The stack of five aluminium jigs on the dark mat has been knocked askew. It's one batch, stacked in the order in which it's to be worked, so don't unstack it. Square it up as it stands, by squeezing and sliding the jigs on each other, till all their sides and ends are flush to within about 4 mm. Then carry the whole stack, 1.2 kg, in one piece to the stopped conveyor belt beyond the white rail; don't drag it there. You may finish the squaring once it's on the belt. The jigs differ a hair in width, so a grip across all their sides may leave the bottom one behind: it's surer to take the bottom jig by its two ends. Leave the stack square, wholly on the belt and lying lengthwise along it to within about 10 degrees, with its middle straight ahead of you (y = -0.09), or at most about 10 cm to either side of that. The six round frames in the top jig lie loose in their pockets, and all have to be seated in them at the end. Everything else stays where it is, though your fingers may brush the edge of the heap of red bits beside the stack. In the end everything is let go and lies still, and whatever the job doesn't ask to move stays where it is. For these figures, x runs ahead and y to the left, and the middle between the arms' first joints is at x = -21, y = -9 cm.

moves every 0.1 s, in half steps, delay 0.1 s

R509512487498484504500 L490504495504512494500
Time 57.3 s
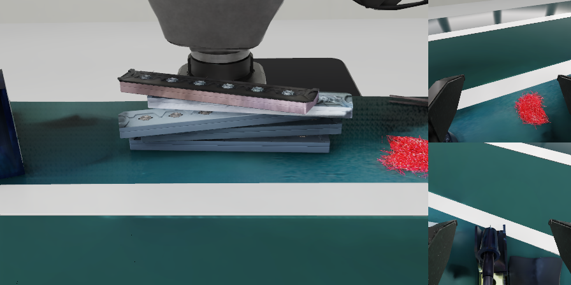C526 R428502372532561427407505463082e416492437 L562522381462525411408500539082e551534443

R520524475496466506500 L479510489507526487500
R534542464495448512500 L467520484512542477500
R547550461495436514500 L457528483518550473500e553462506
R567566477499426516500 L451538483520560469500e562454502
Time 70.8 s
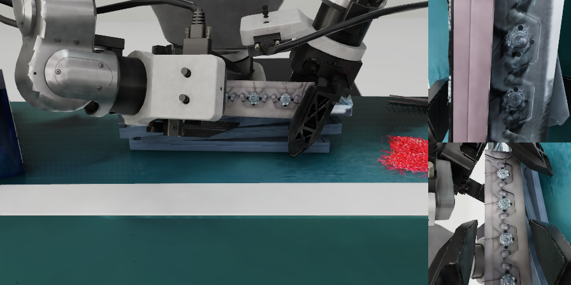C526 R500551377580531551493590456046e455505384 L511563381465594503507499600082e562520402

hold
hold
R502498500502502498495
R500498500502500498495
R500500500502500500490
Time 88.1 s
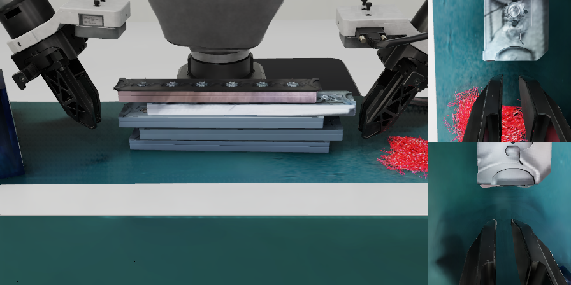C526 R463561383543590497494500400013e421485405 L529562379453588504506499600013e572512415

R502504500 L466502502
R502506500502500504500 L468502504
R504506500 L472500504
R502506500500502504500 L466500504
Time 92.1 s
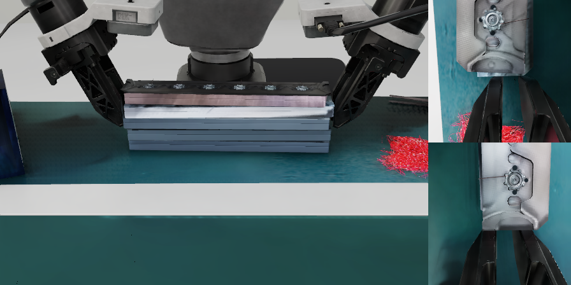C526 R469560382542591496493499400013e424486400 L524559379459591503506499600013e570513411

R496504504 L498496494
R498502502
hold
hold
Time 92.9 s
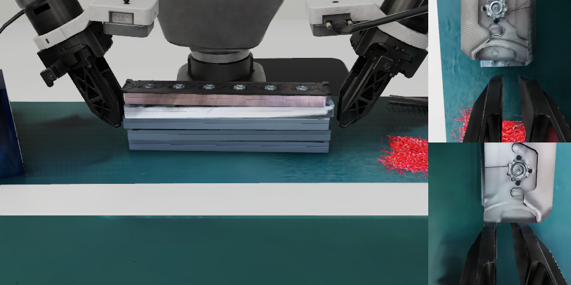C526 R469561382539592498495499400013e425486399 L524559379458591503506500600013e571513411

R520504497503502508500 L498506494502502494500
R522502496 L500506494
R528498496 L498506496
R528494496 L496504498
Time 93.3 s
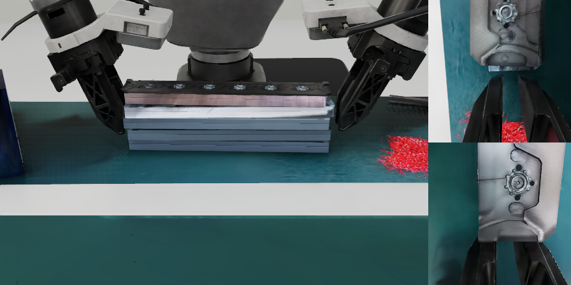C526 R470562382532595499493501400013e427487396 L523559378459591503507499600013e570513410

R526494496498500494500 L494502498
R524492498497500492500 L488502501
R520492499497498492500 L484500501
R520492499497498490500 L480500501
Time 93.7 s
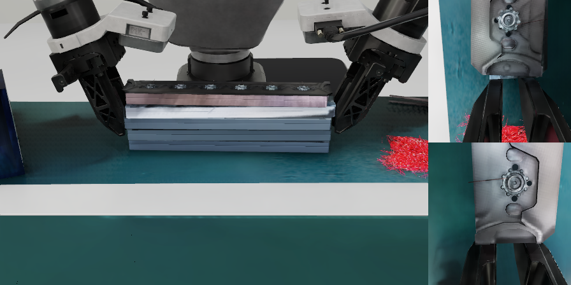C526 R470562381531595498492501400013e428487396 L522559378460592504506499600013e569514409

R522492498497496490500 L478500502
R524492500499496490500 L474500504
R524492500499496492500 L472500506
R524492498497496492500 L476500506498506504500
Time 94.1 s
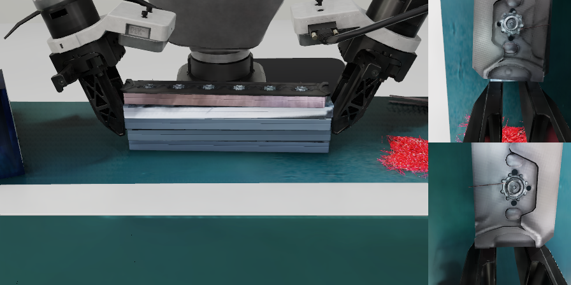C526 R470562381532595498491501400012e428487396 L522560377463593503504498600013e568515407

R524492498497496492500 L476500506498506504500
R502492500497496488500 L498500504497506510500
R482492501497496482500 L518500503497506514500
R486492501497496484500 L514496503499506514500
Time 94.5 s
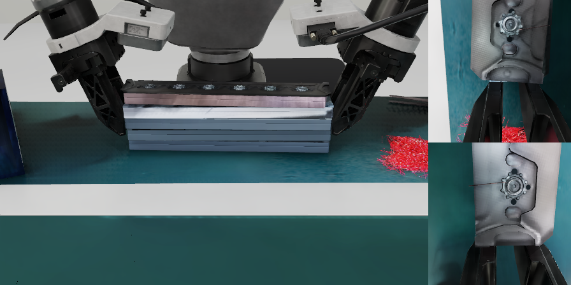C526 R470562381536593497492500400012e427487397 L522560378461592503505499600013e569514408

R488498501 L507492491496502506500
R494502502 L498494494
R492504501
R492502501
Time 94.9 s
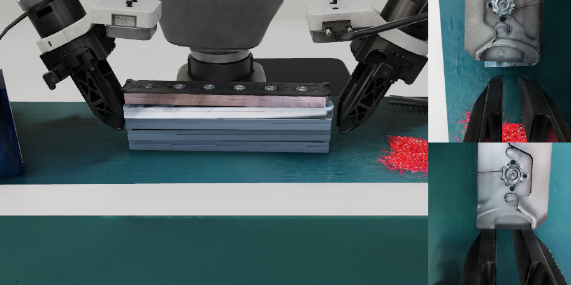C526 R470561381541591497494499400012e425486400 L524560378457590503507500600013e570513411

R490504501
R492502501
R494502500
R496502500
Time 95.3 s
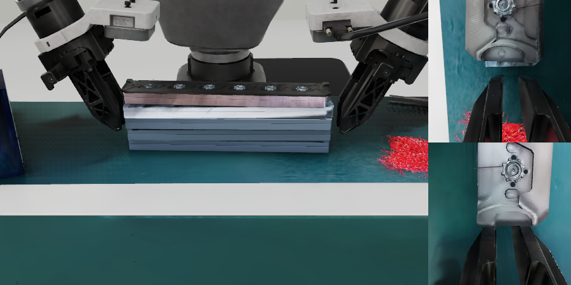C526 R469561381541591497494500400012e424486400 L524560378457590503507500600013e570513411

hold
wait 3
R500492500500500504500
R502484500501500508500
R508480503503500508500
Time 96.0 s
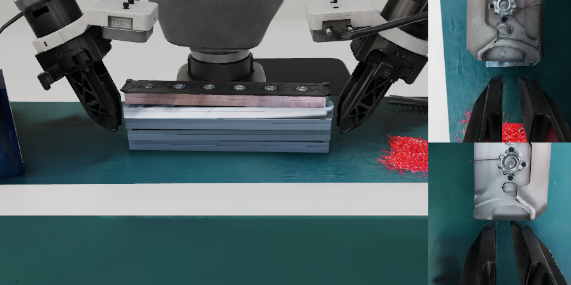C526 R468560381537593497494499400012e425485399 L524559377457590503507500600013e570513411

R512480505504500506500
R518488505
R524494502
R524496502
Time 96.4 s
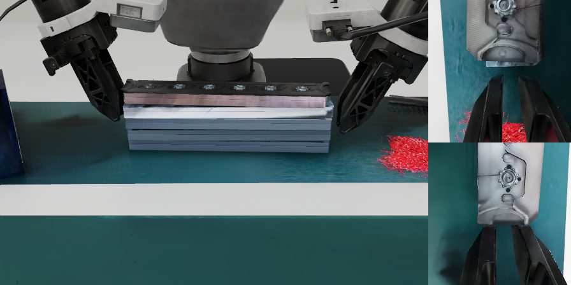C526 R470558381534594498494500400012e426484398 L524559377457590503507500600013e570513411

R524494500
R522494500
R518494501
R502496502499498490500
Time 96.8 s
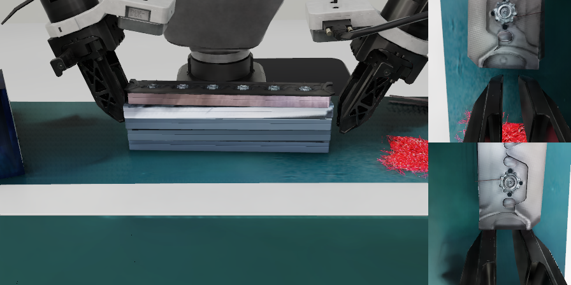C526 R470559381532595498493500400012e426484397 L524559377457590503507500600013e570513411

R488498503499498486500
R490498501497498488500
R496500500
R504498502
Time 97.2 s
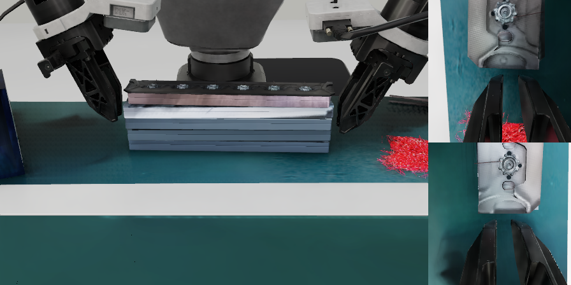C526 R469558381538593497492500400012e425484400 L524559377457590503507500600013e570513411

hold
hold
R504500502
R504500502
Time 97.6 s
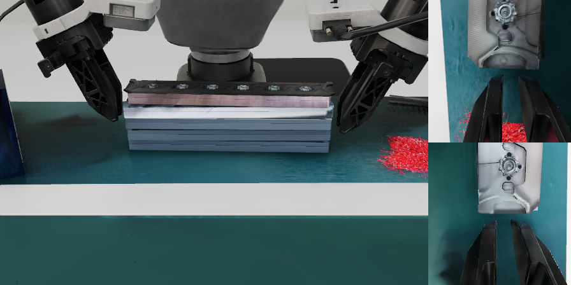C526 R469558381538592497493500400012e424484400 L524559377457590503507500600013e570513411

hold
hold
R502508500500498498540 L498504500500500500540
R502518500500498498540 L498510500500500500540
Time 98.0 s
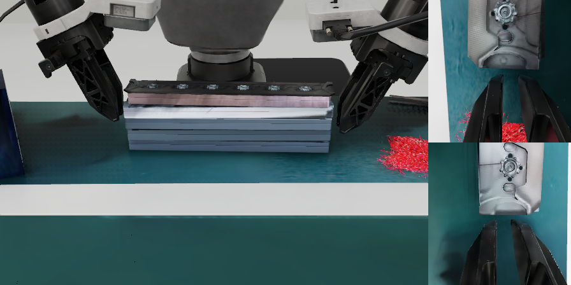C526 R469558381539592497493500400020e424484400 L524559377457590503507500600020e570514411

R500526498500500496538 L498514500500500500539
R498528496498502496519 L498518500502500500520
R500522494498502496507 L498518500500500500508
R499518492 L498516502
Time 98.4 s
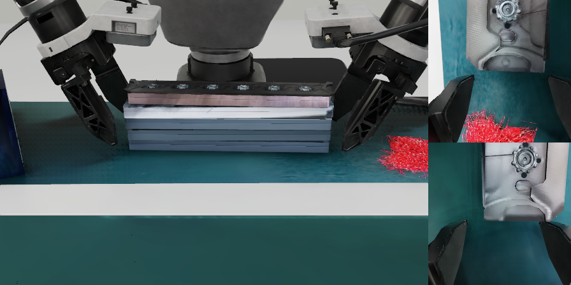C526 R469563382541591499494501400064e425487399 L523561377457590503506499600065e570514411

R514512493 L484512503
R526508492 L470510506
R534504494 L462508507
R534500494 L462506507
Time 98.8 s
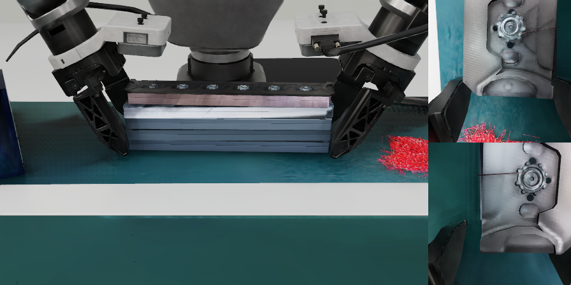C526 R474565382542591499495501400064e427490397 L519563377456590503506500600065e568517409

R522498492 L476506506
R508498493 L490504505
R502498496 L498502504
R500498496 L496502502
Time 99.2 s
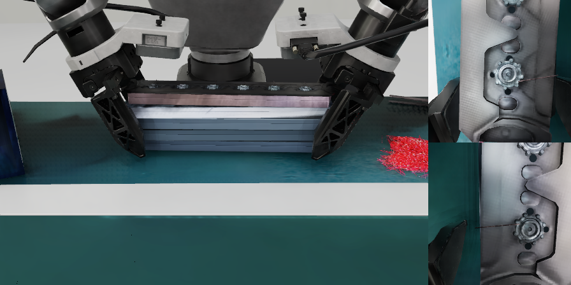C526 R476565382541591498494500400064e429491395 L516563378457590504506499600065e566518408

R500498496
R500498496
R500498496
hold
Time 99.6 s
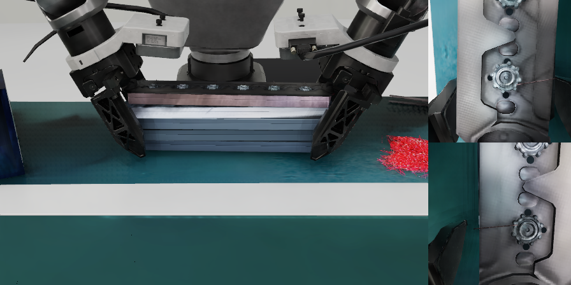C526 R476565381541591498494500400064e429491395 L516563378457590503506499600065e566519408

hold
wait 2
R500500502500500500491 L500500504500500500491
R500500506500500500491 L501500508500500500491
R501500510500498500482 L501500510502500500482
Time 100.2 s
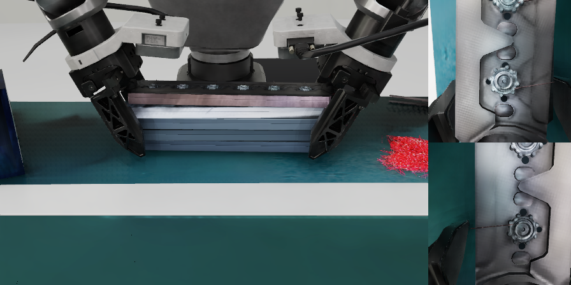C526 R476565381541591497493500400057e429491395 L515563379457590503507500600058e566519408

R501500512500498500482 L505502508502500498482
R501500508500500500482 L504500506502500498482
R501500508502500500482 L505500508502500500482
R500500506502500500482 L502498504502500500482
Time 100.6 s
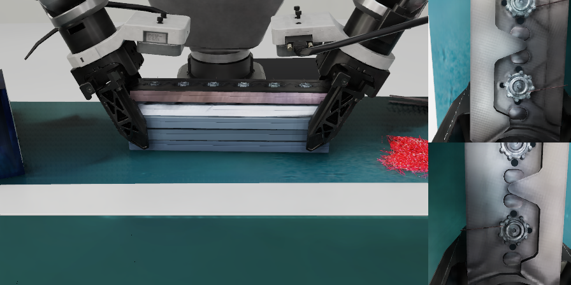C526 R476565382541591497494500400034e428491395 L516563379457590503507500600035e566519408

R498498502500500500482 L502498502502500500482
R498498502500500500491 L504498502502500500491
R500498502500500500491 L504498502500498500491
R500498502500500500491 L504498500500498500491
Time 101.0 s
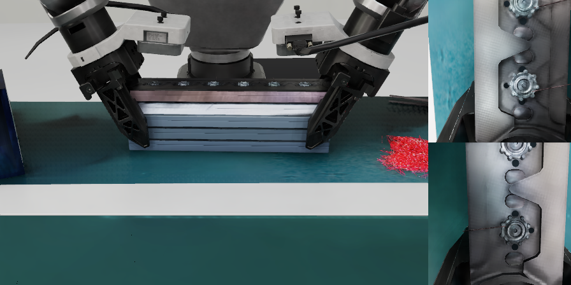C526 R476565382541591497494500400034e428491395 L516563379457590503507500600035e566519408

hold
hold
hold
hold
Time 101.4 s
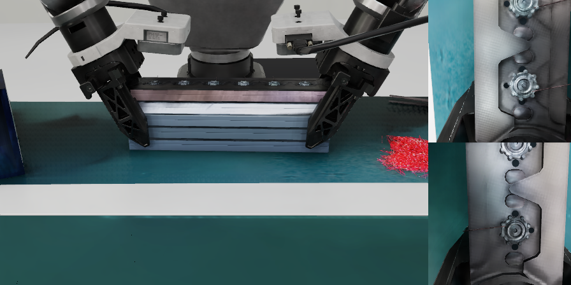C526 R477565382541591497494500400034e428491395 L516563380457590503507500600035e566518408

R498502500500500500522 L502502498500498498522
R498504500500500500522 L502504498500500498522
R500506500500510496514 L500506502500494506514
R498506500499520492500 L500508504501486514500
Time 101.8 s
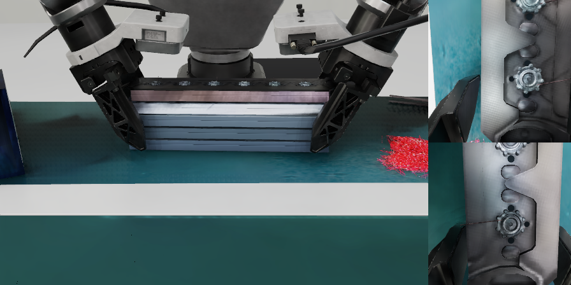C526 R476565382541591496492499400055e427491396 L517563379457590502505500600055e567519410

R496506500497538486500 L502506500500472526500
R500502498495548482500 L500500494496464532500
R504500500497544482500 L499498492494466530500
R504500500497536486500 L499498492496472524500
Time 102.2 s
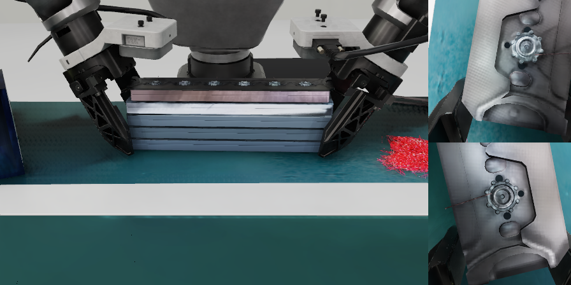C526 R474566382545588485470499405055e425492399 L517564380446584494489499599055e568520417

R504500500497520492500 L499498492497484514500
R504500502500508496500 L496498496499494508500
R504500504 L494500500
R506500504 L492502505
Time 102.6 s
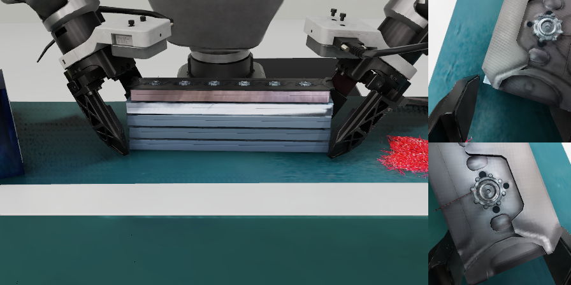C526 R474566382546586478459499409055e424494402 L518564378441580487479501598055e569521421

R504502504 L492502507
R504502504 L492502507
R504502504 L494502506
L496502506
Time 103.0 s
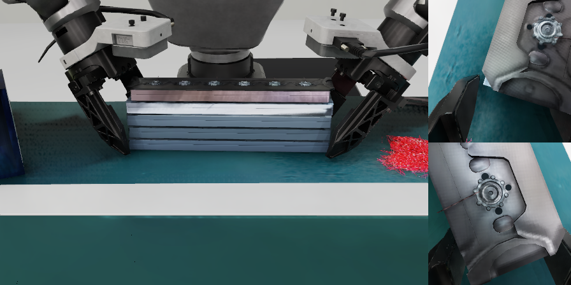C526 R475566382547586478458499409055e424494402 L518564378440579487479500598055e568521421

L496502504
hold
hold
hold
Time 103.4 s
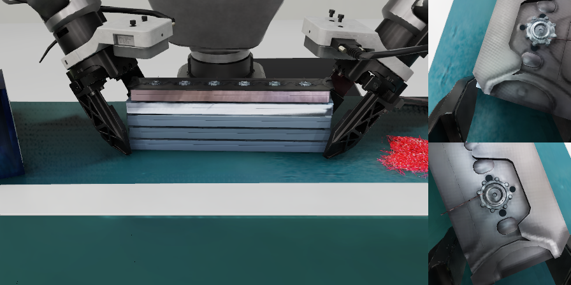C526 R475566382547586478459500409055e424494401 L518564379440579488479499598055e568521422

hold
R500500500500500500460 L500500500500500500460
R500500500500500500460 L500500500500500500460
R500500500500500500460 L500500500500500500460
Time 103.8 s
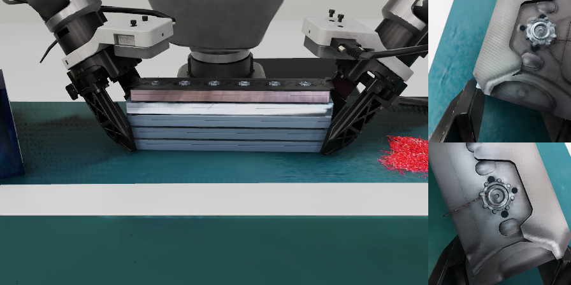C526 R475566382547585479459500409040e424494401 L517564379440579488479499598039e568521422

R498500500500500500460 L500500498498500500462
R498500500500500500460 L500500498500500500462
R498500500500500500460 L500500500500500500462
R498494500 L500494500
R498488498 L500486500
R498480496 L500480496
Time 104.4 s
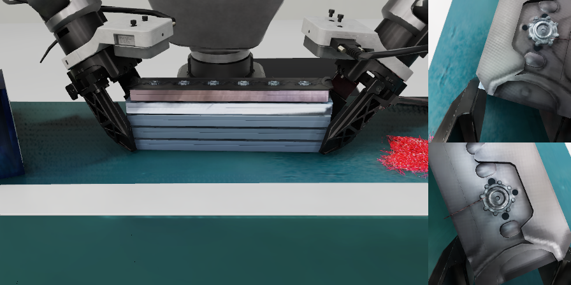C526 R475566383547586479459501409040e424493402 L517564379440579489479498598039e568521421

R501474490 L501474488
R500474472 L502472472
R501476460 L501474460
R498484448 L500482450
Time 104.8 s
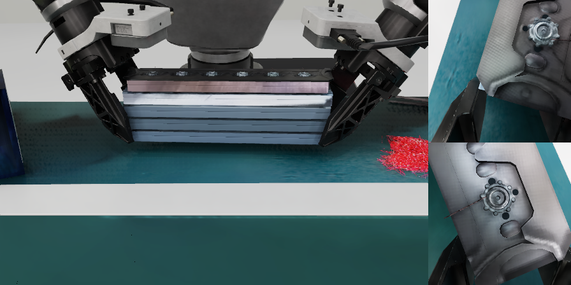C526 R475562379547586479459500409040e424491401 L517560376440579489479498598039e568521418

R498490446 L500488450498498500490
R499494462 L502494466
R500492478 L503492480
R499492488 L501492488
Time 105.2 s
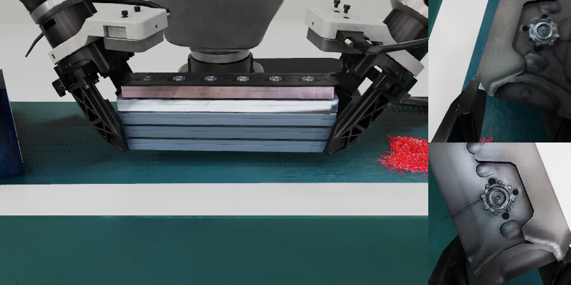C526 R475562374547586480460501409040e425491399 L517560371440579490479497598039e567521414

R501492488 L501490488
R501492488 L501490488
R501492488 L501490488
R501492490 L501492490
R501494492 L501492492
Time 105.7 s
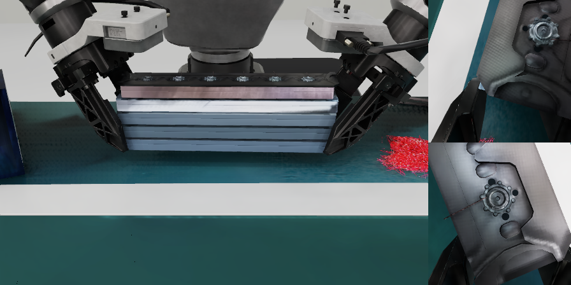C526 R475561374547586480459501409040e425491399 L517560371440579489479498598039e567521414

R500496494 L502494494
R500498496 L500498496
hold
hold
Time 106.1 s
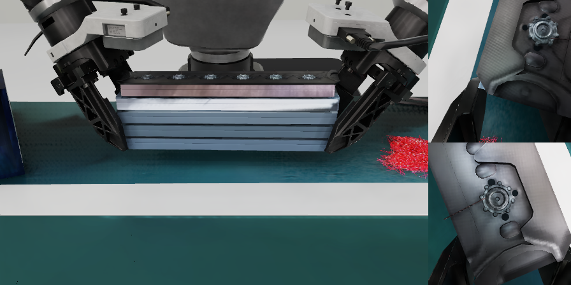C526 R475561373547586479459501409040e425490399 L517559370440579488479498598039e566521413

hold
R499496488 L499498490
R500494478 L501496480
R499494458500498500490 L499496460
R498496446 L498500448
R497498428 L497504434504498500490
